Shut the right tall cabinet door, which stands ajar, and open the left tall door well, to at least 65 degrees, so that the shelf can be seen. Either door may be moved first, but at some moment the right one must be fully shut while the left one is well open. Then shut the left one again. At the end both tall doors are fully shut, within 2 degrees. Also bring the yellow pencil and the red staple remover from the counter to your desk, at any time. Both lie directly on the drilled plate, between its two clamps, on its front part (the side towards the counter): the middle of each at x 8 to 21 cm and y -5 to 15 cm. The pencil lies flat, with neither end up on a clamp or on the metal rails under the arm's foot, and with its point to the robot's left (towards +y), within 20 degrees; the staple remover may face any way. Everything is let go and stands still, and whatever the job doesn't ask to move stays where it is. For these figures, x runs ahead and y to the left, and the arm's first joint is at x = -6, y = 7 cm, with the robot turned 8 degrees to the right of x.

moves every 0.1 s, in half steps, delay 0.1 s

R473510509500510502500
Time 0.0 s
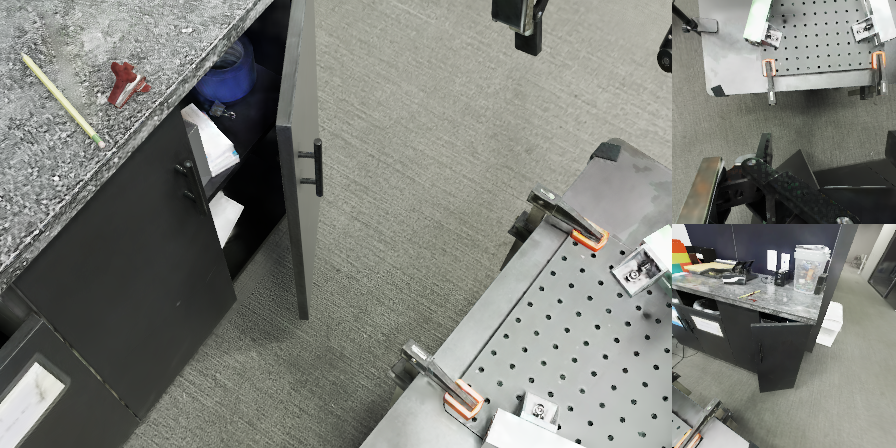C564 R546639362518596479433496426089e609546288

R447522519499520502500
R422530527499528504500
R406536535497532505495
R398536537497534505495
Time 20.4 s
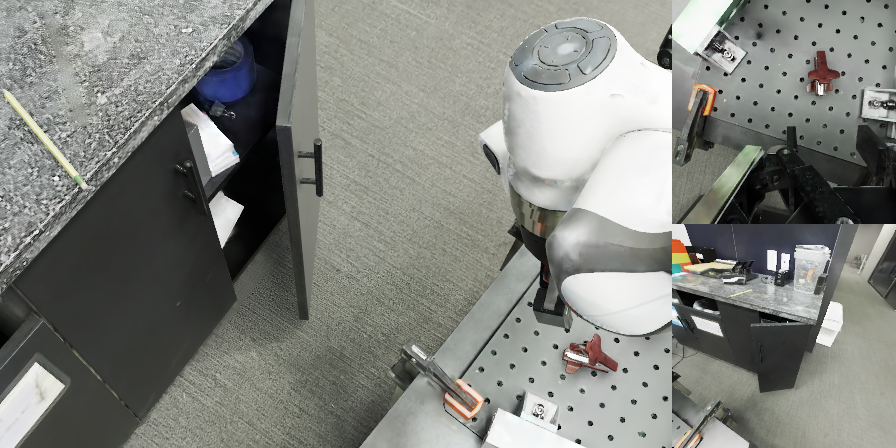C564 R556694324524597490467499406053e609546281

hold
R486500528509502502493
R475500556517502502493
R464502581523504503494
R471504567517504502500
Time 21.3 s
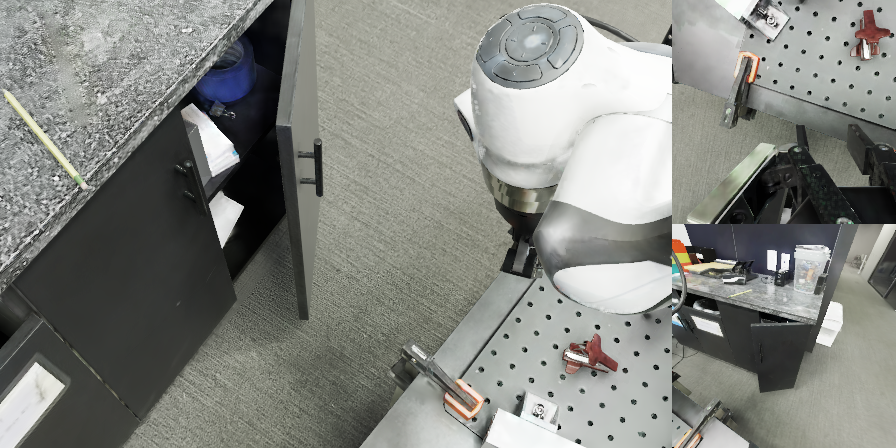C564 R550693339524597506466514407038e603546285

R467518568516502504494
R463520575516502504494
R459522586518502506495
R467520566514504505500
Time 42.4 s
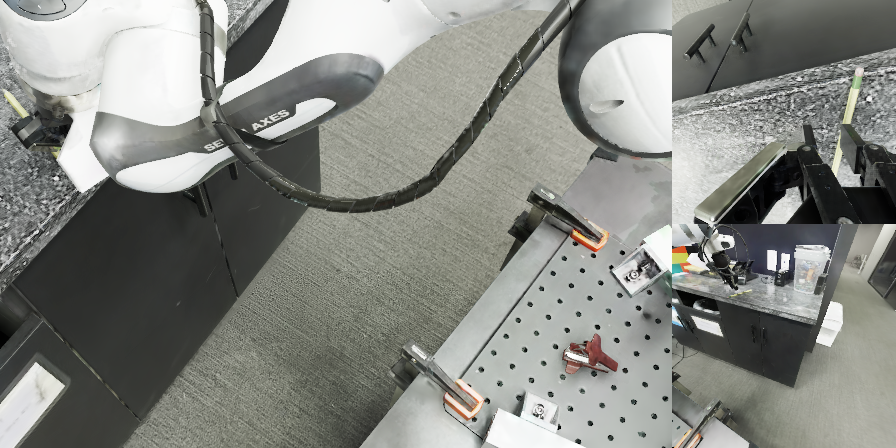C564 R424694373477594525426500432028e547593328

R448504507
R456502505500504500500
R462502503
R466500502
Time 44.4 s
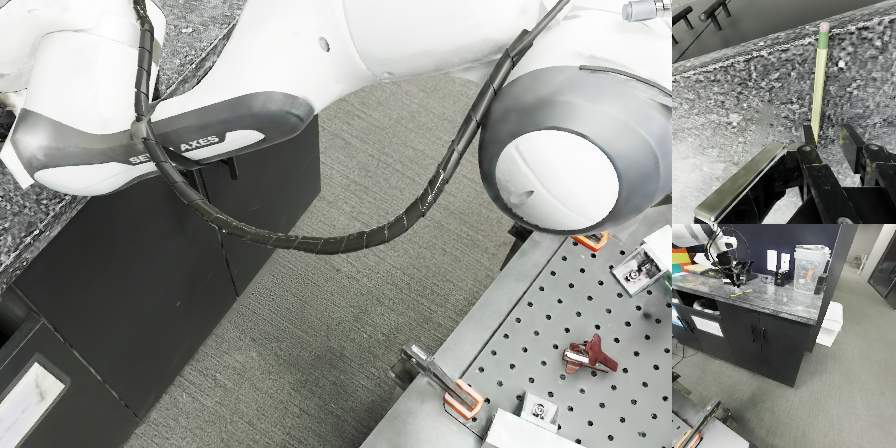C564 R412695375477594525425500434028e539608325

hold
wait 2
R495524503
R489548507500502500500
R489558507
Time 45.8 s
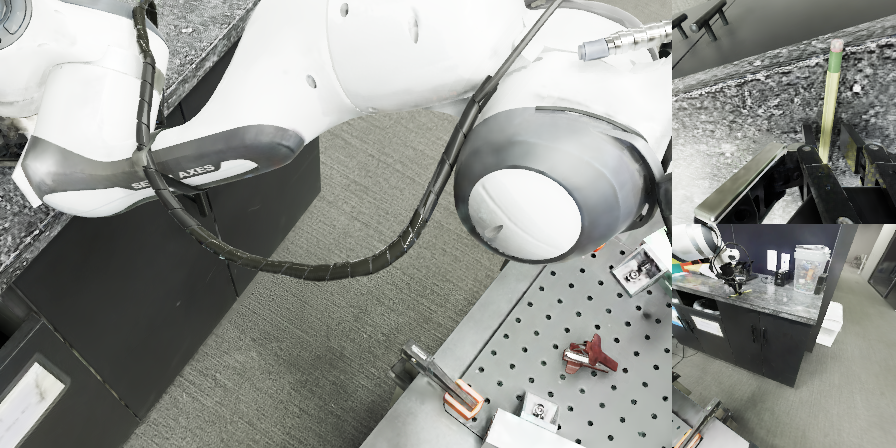C564 R412706376479594525424501435028e536617324

R495524503500500502472
R497524503500500502475
R501524504500500500485
R506524507500500500493
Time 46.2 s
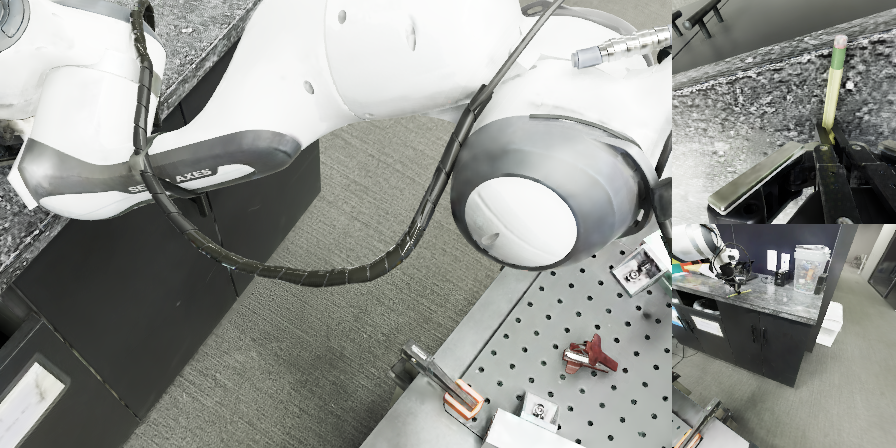C564 R410706375478594526424500435007e536618323

R506524507500500500493
R505524505500500500493
R505524505
R505524505
R505524505
R505524505
R507498504
R509472504
R523434494
R539394484
R541406482
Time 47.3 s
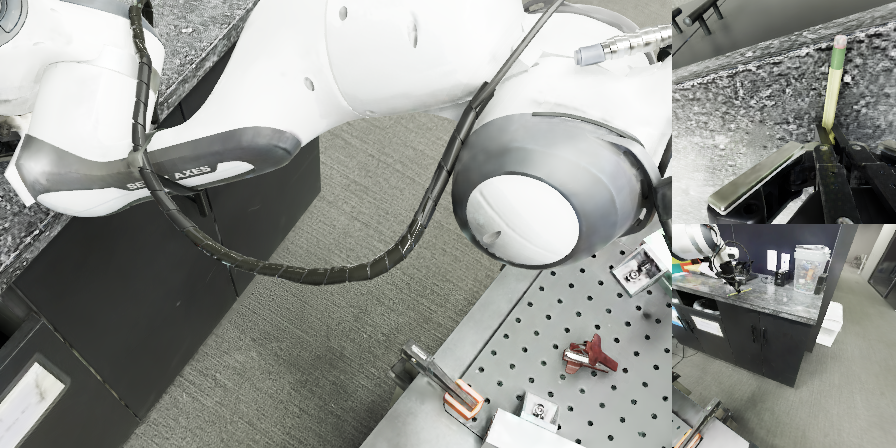C564 R410703375477594526424500435007e536616323

R541434484
R540470486
R536496487
R528506489
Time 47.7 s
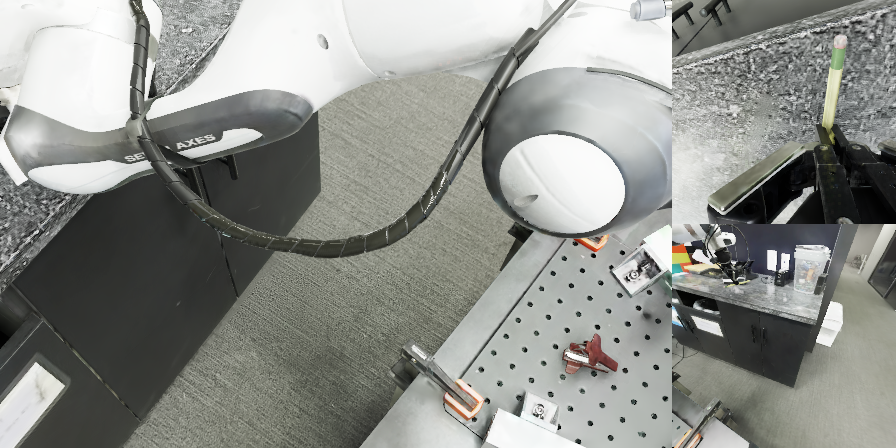C564 R412692375477594526425500434007e539606324

R522508488
R519512485
R514518482
R508518484
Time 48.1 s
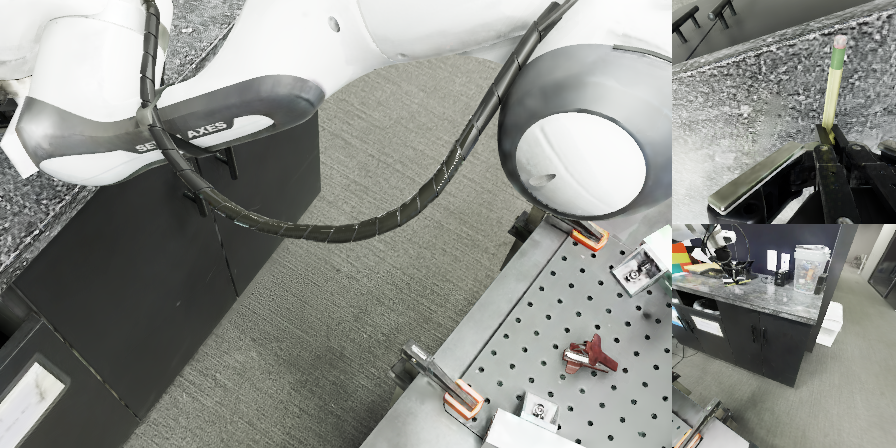C564 R414690375477594526424499435007e541602324

R503514489
R499508496
R497500503
R495498505
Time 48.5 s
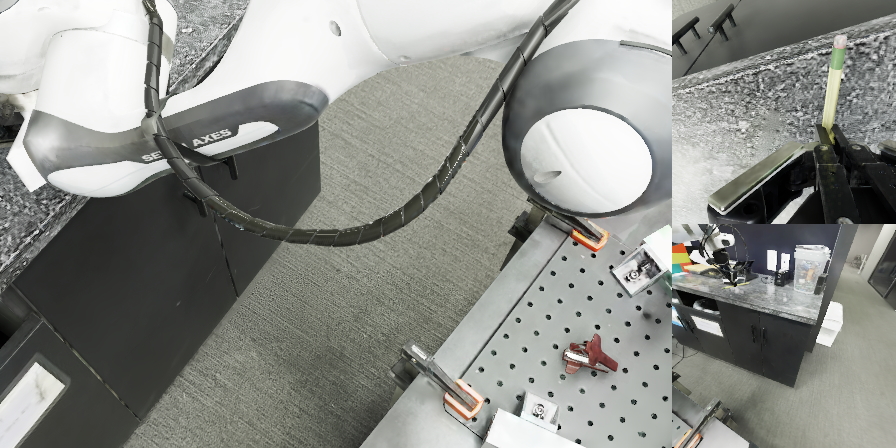C564 R416693373478594525424500435007e541601324

R495498505
R495498505
R495498503
R495498503
R495498503
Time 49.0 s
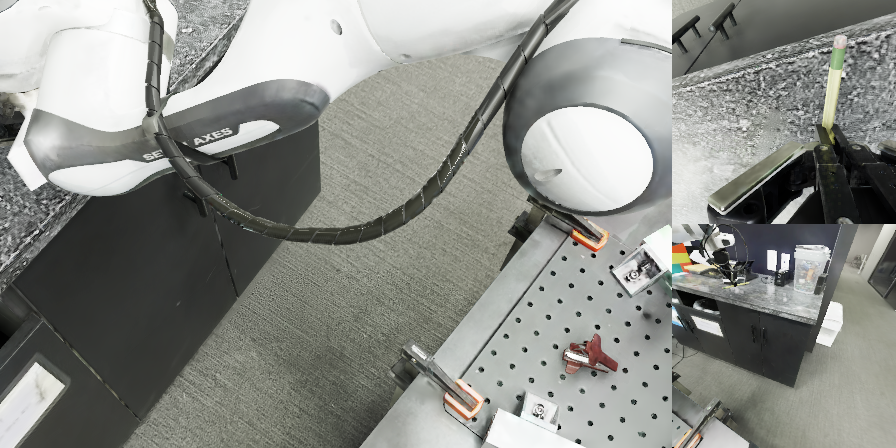C564 R416693373478594525424500435007e541601325

R497500503
hold
R498504500
R498504500
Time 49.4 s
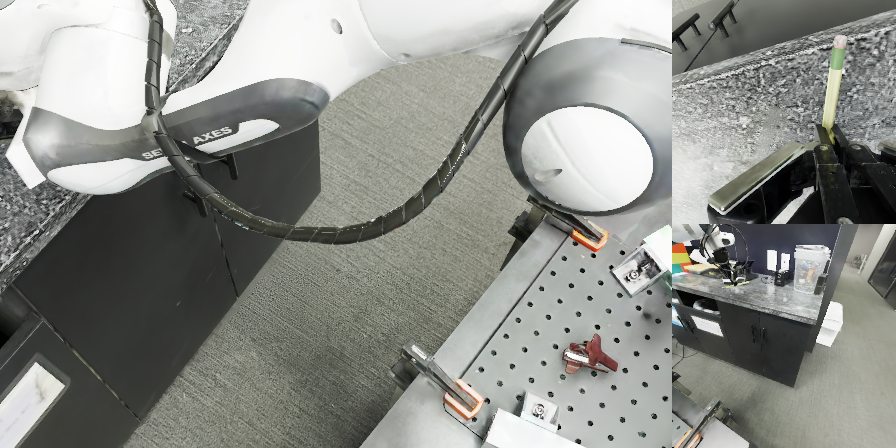C564 R415692373478594526424500435007e541601325

R498504500
R498504500
R498504500
R527500491500490500493
R555496482498480500493
R584490471496470501493
R586486475498472499493
R604476470498470499493
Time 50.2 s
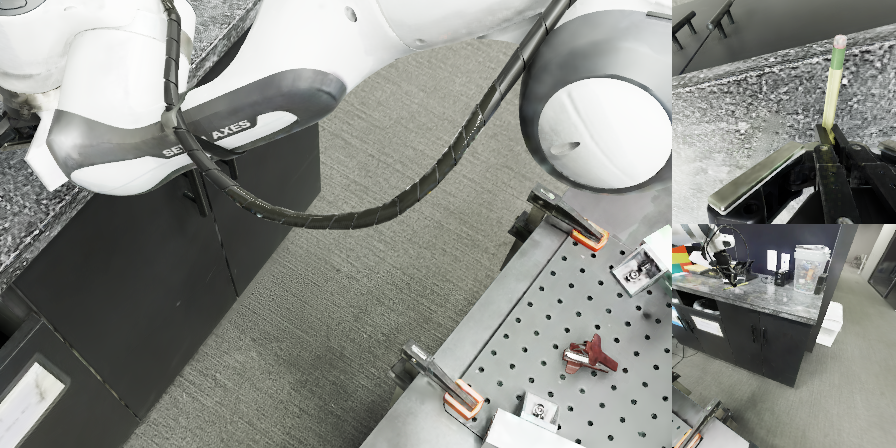C564 R418693372474594523429498429007e544597327

R614474462498468499493
R625474455498466499493
R612478460499472496493
R616480459499472496493
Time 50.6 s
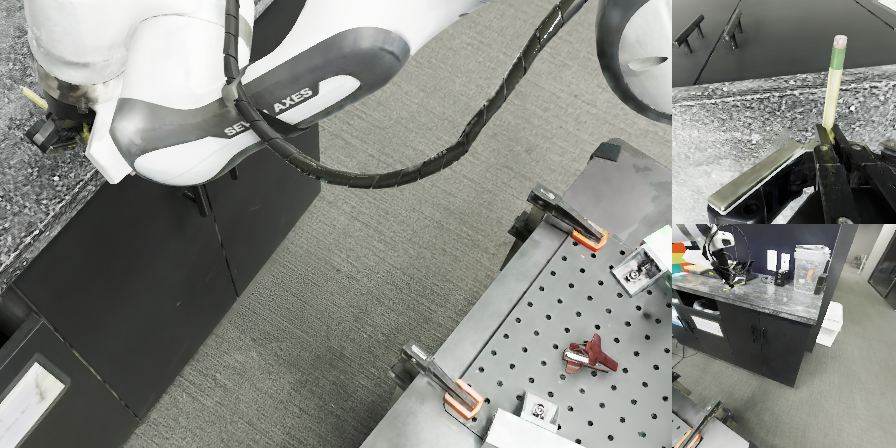C564 R428691369470594518440496420007e553586330

R617480457498468499493
R625480455496466499493
R610482463496474499493
R613482466498474499493
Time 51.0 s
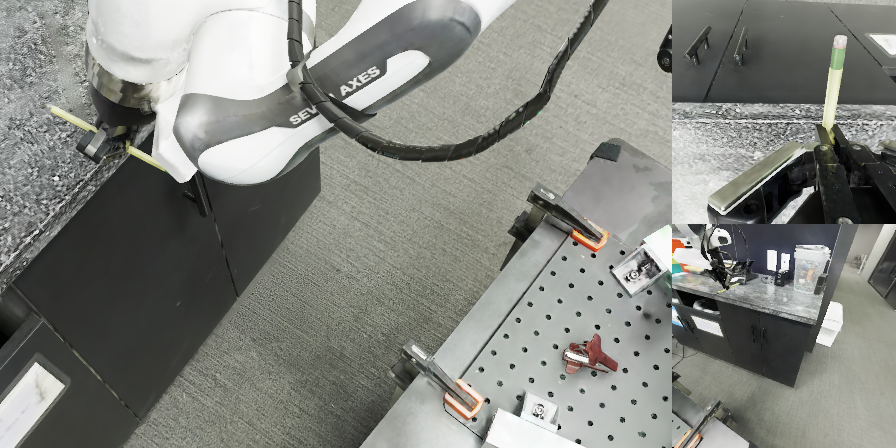C564 R440689365468594512452495412007e562578332

R616482461498472500493
R621482458498468500493
R607484466498474500493
R612486469500474498493
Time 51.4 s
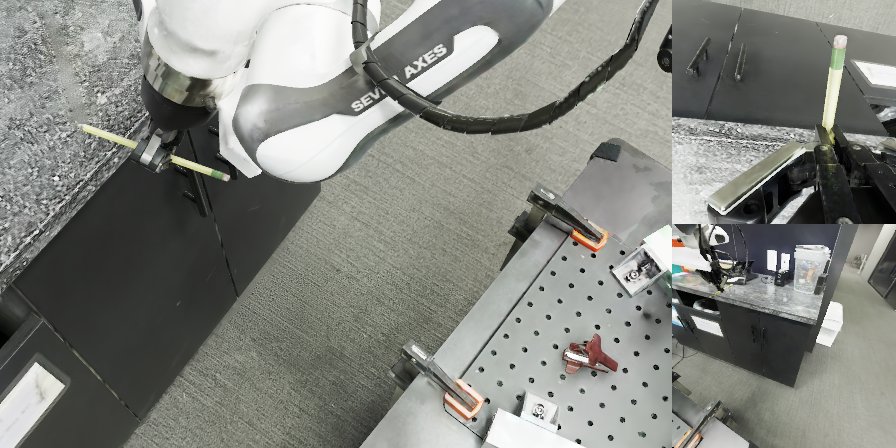C564 R452688361467594505465493406007e572571333

R613488466500472500493
R620488462498468500493
R604490472500476500493
R607494474502476500493
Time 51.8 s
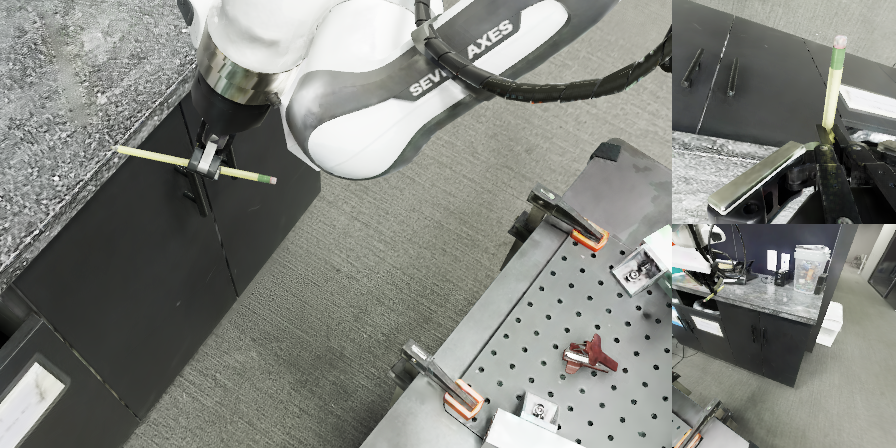C564 R464686357466594497480490403007e582566333

R610498471502472500493
R617498465502470500493
R603500475502476500493
R606506478503476497493
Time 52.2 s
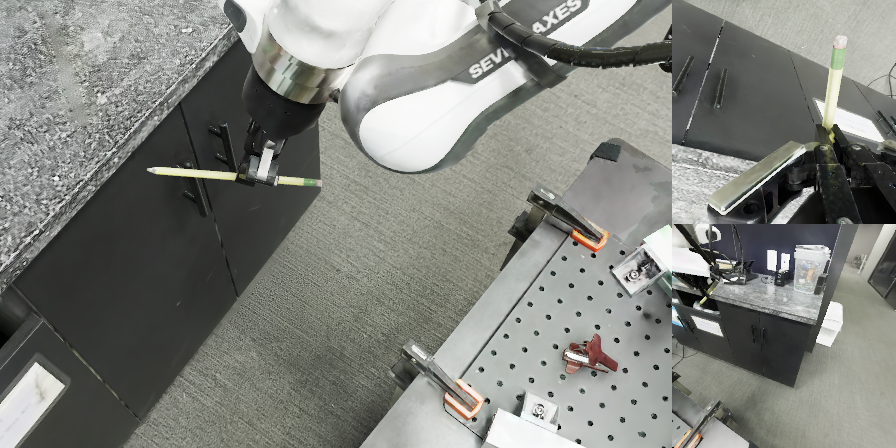C564 R475685353465593491494488401007e592563334

R609510473503474497493
R616512469501470496493
R601514475503476495493
R603518475501476494493
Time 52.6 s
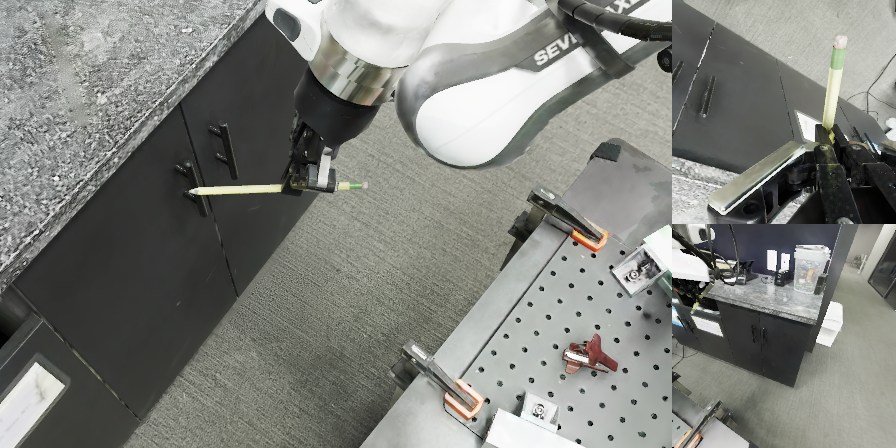C564 R487685349466593485508487401007e603561333

R604520470501472494493
R611522465499468494493
R592520471497474497493
R591522469498474499493
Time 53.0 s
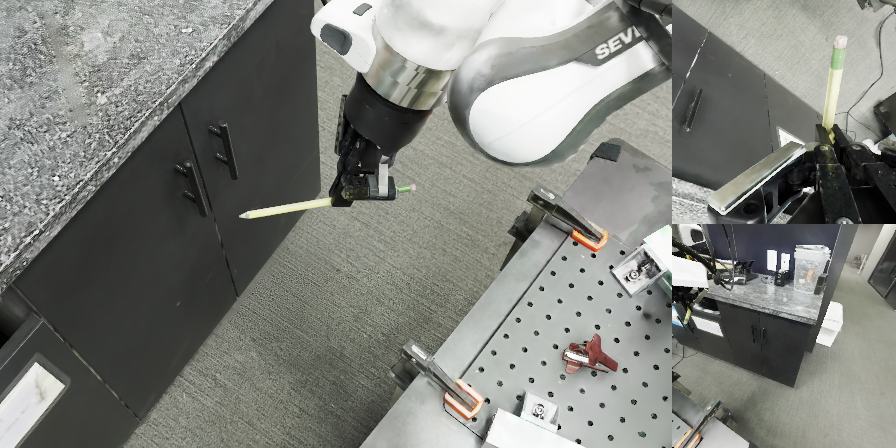C564 R500686346470594481521487403007e612560331

R595526466496470499493
R604528462495468497493
R585524467496474499493
R584524465496472499493
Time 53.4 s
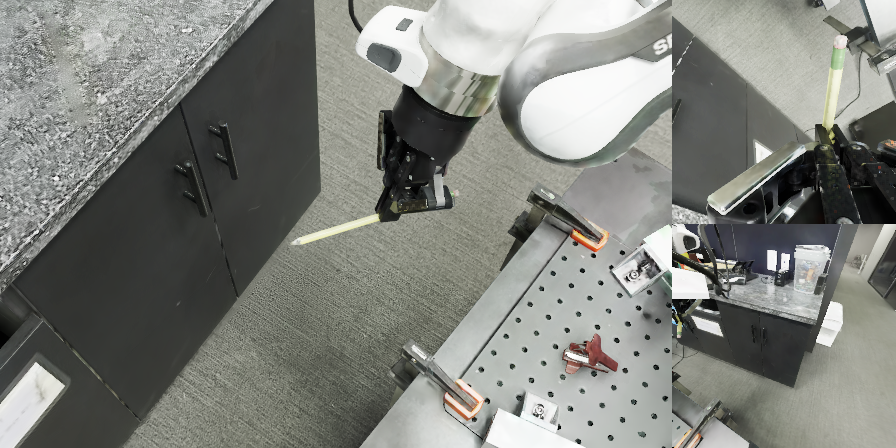C564 R512689343474594476534486407007e621561331

R587526462496470499493
R599530459495466497493
R582526465496474499493
R584526465496472499493
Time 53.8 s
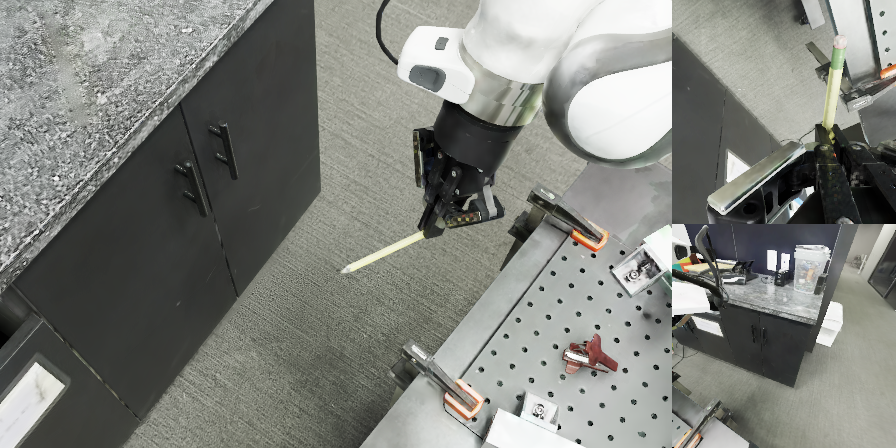C564 R524692340478593471547484413007e629562331

R587528462496470499493
R597530458496466499493
R579524462496474499493
R581526462496474499493
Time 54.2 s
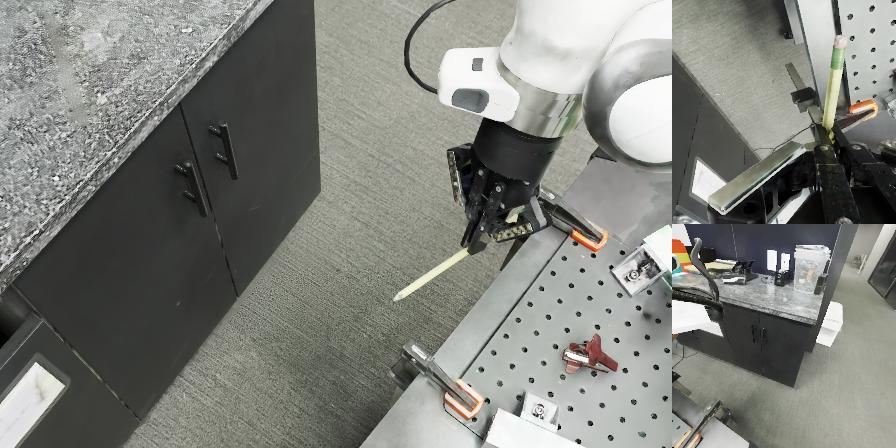C564 R534695337483593468557483420007e636564330

R585530459496470499493
R594536456496466499493
R577530461496474499493
R569544462494478499493
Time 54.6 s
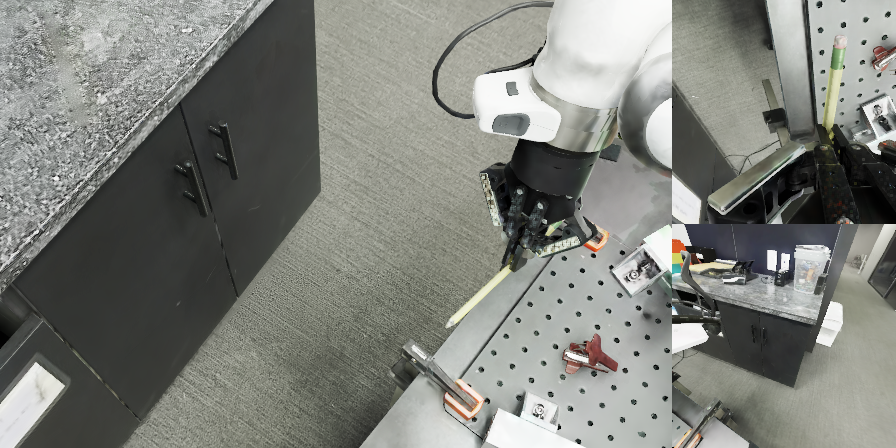C564 R546698334490593465569481430007e642566327

R565562463494480501493e504510509
R567578461494480499493e491510523
R549564465496486501493
R529568468497490503493
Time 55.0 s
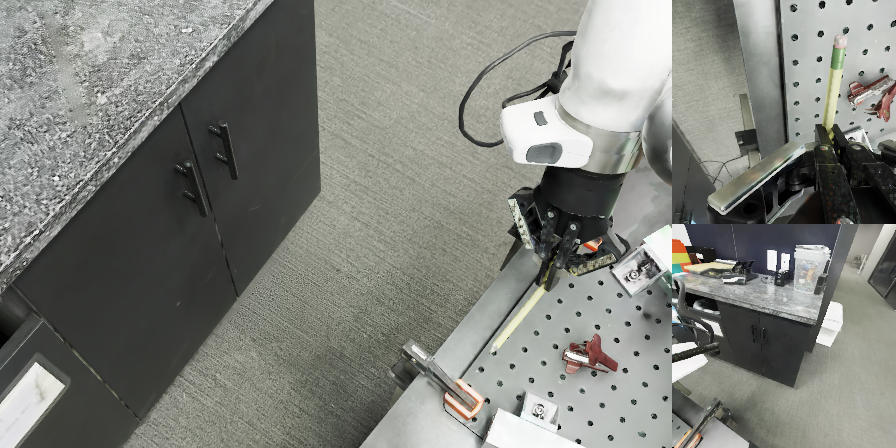C564 R556706331494592462574479437007e644567328

R520578471499494502493
R517576475
R516566480
R513546493
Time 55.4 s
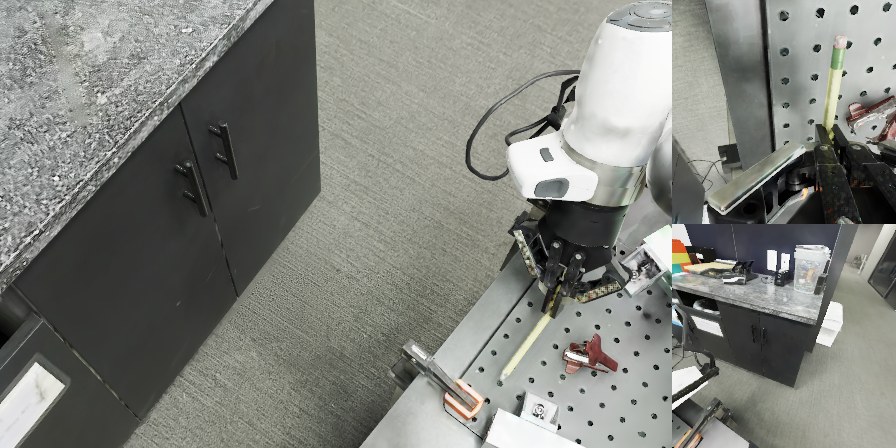C564 R558716327494591460577479440007e641571334

R510532498e478506520
R508520498504502499514e486502510
R505512495502504500513
R502506491500504500513
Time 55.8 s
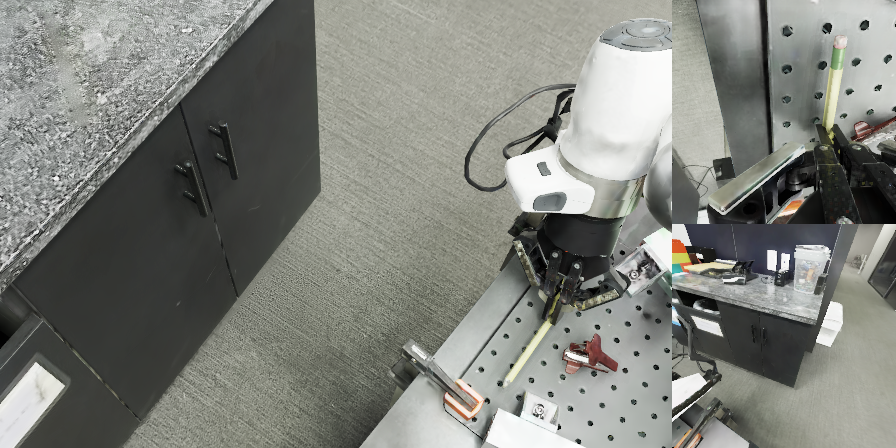C564 R560721328495592461578479441012e638572338

R502504491
R502504491
R502504489
R502504489
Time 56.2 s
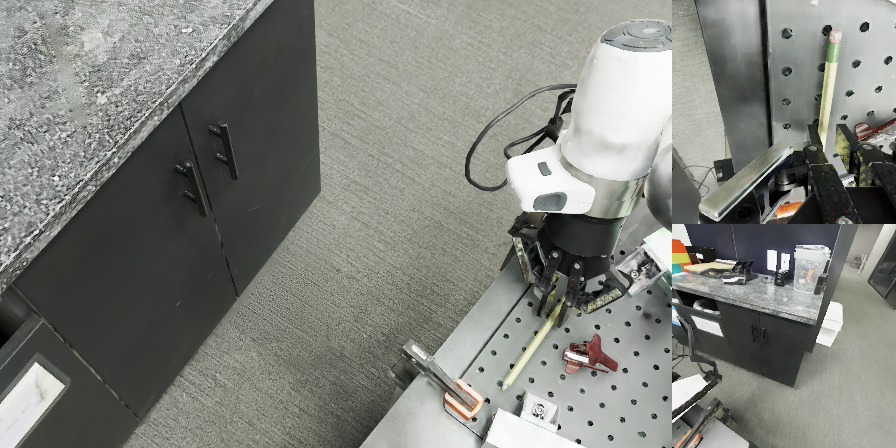C564 R560721328495592461577479440020e638572338

R502502491
R502502493
R503500495
R505500497
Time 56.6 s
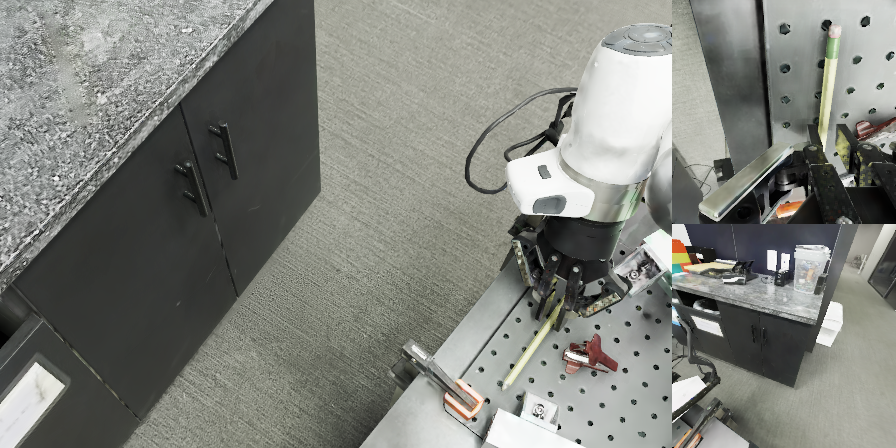C564 R559721327494592460577479439020e638572339

R499454504503498497512
R495408512505498497512
R494370524517496486538
R502356533527492475529
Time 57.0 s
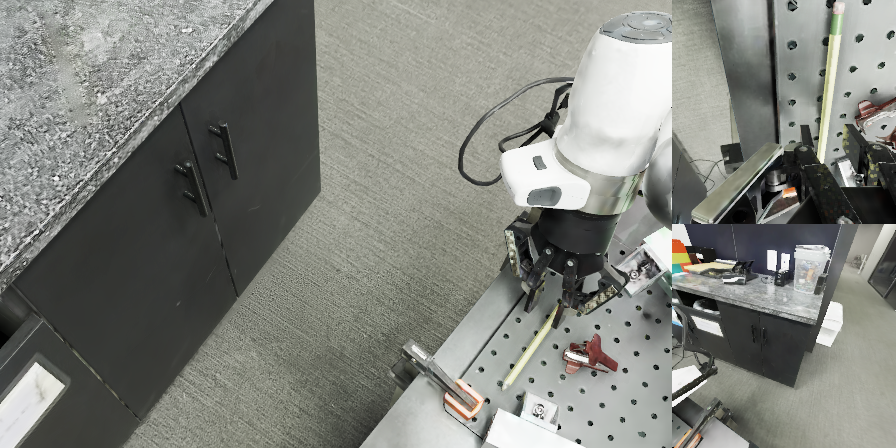C564 R556714327493592462577481439032e640570334

R505354536533488467540
R499350539537490464540
R499390531526494473539e514478441
R500430525515498484530e513492470
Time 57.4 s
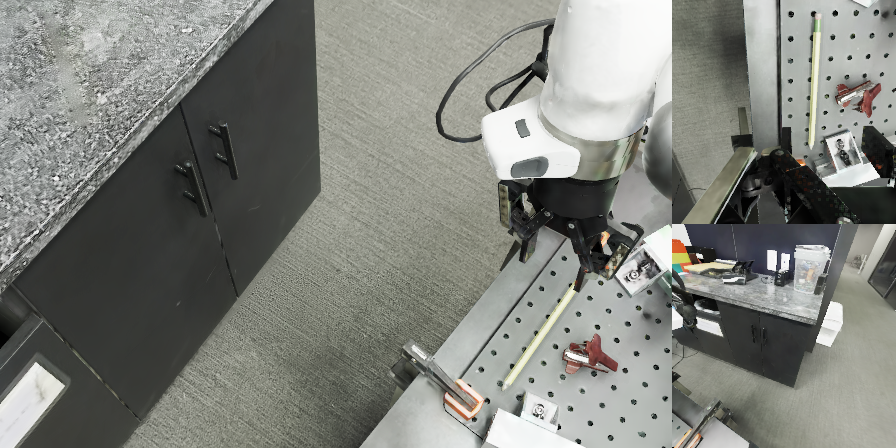C564 R554694331508597478578480440065e642561319

R504462517502502493521
R505474513498504499511
R503476514
R501476514
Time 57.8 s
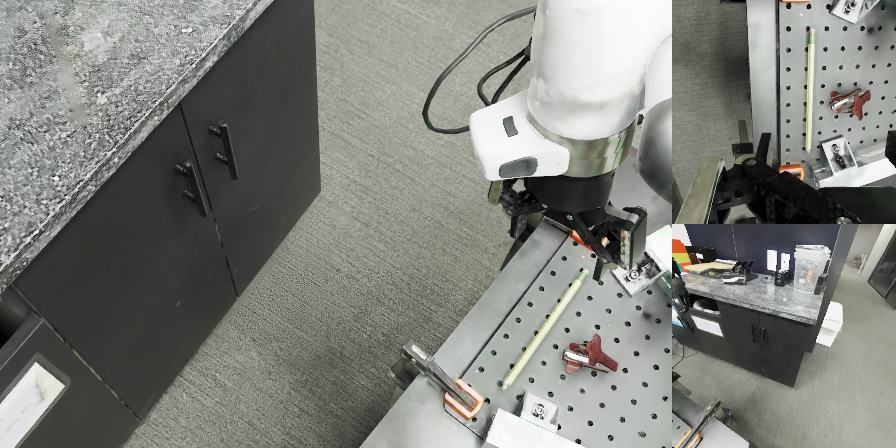C564 R555691332513598483578479440089e642560317

R498478511
R497484505
R498492500
hold
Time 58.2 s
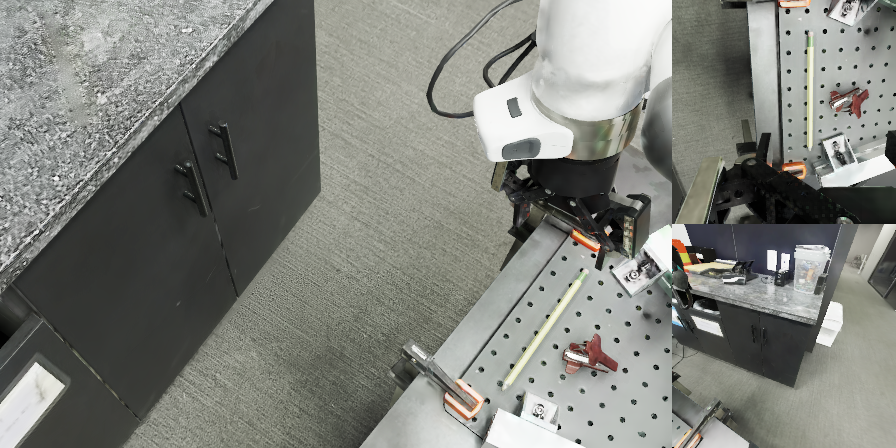C564 R554688334512598482576479439089e644561316

hold
hold
hold
hold
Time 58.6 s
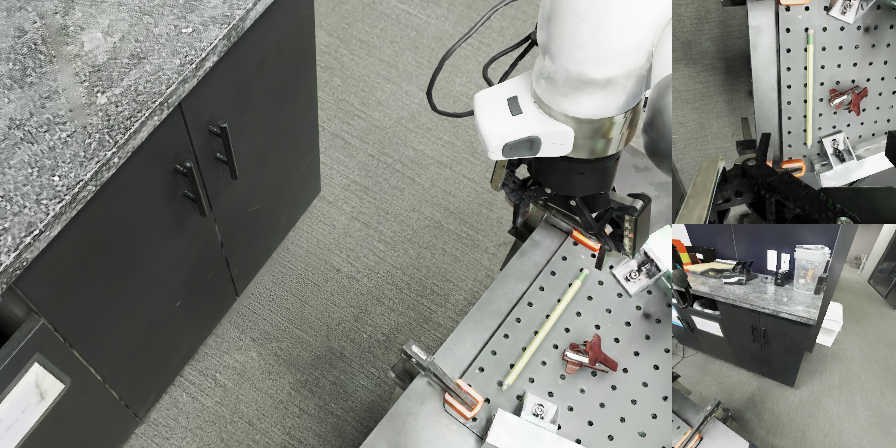C564 R554687334512598481577479439089e645561316

hold
hold
hold
hold
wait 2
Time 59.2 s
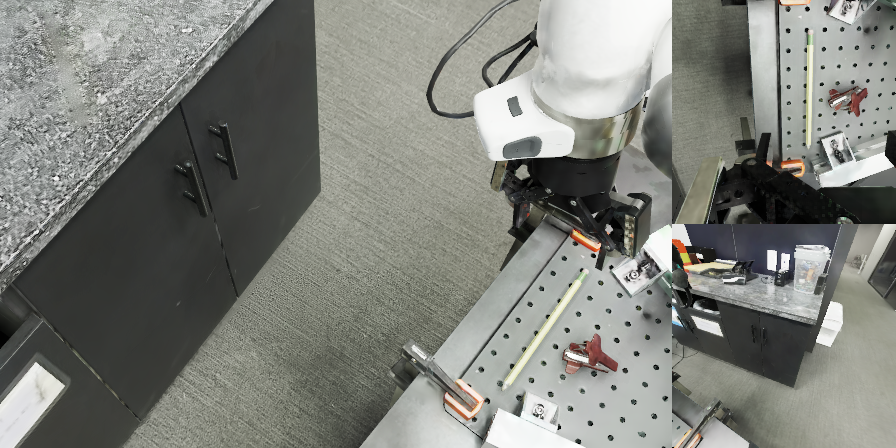C564 R554687334512597481577479440089e645561316

hold
hold
hold
hold
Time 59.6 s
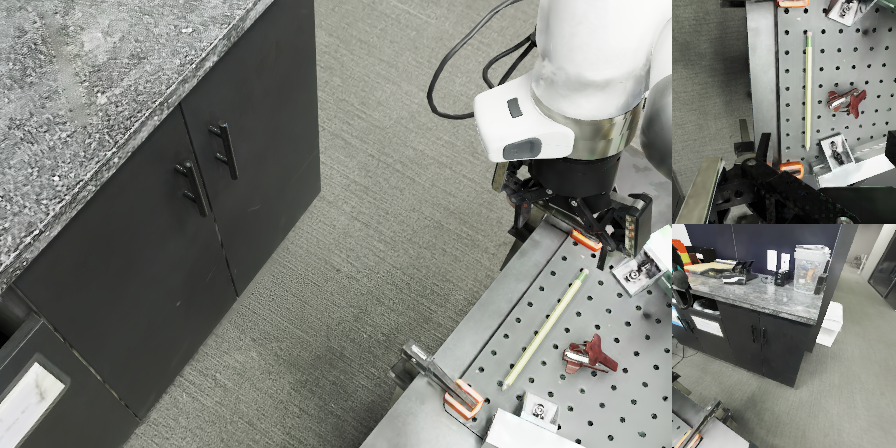C564 R555688334513597481577478440089e644561316

hold
hold
hold
hold
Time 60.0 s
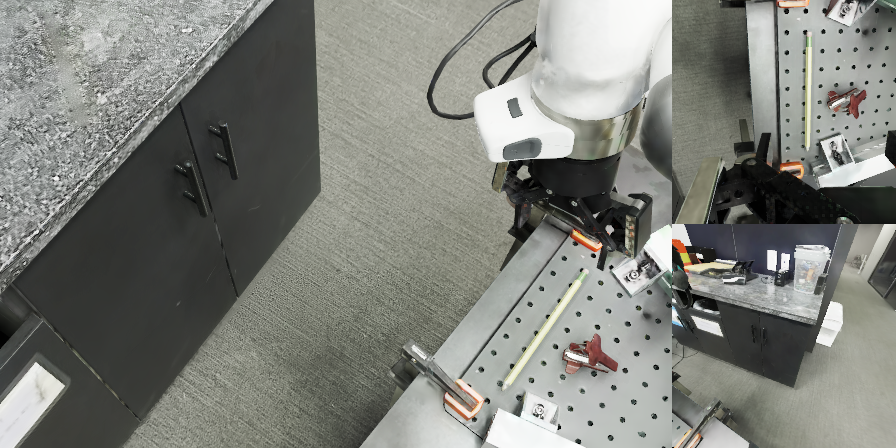C564 R555688334513597481577478440089e644561316

done
